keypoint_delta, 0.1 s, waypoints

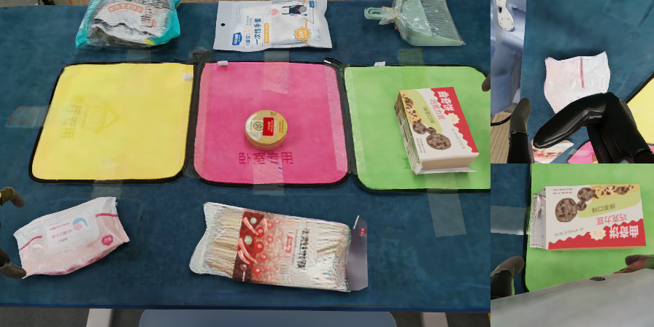R 399 598 444, -43 90 3, -2 -4 100, 104, tips 4 67 145, 4 161 145, -14 84 91, -31 83 84, -45 82 69. L -365 621 254, 39 91 13, -28 -2 96, 102, tips 12 63 141, 20 157 143, 32 81 98, 42 80 77, 56 83 63. Camera 695, -3 85 52, 100 3 0

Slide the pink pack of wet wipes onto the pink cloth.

R501513527505496488500506489 L502509499496504496502498498
